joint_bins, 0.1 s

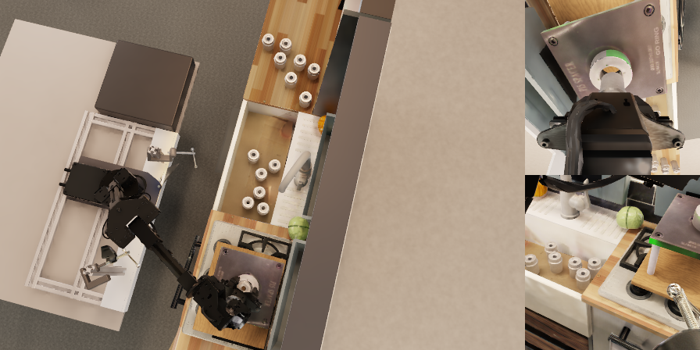R joints -31 29 -36 20 103 80, 366 -152 213, 9 33 -94, -95 30 1, 34. Camera 399 -114 1241, -5 20 -98, 97 24 0

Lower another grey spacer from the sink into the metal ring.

129 128 133 128 124 127 0
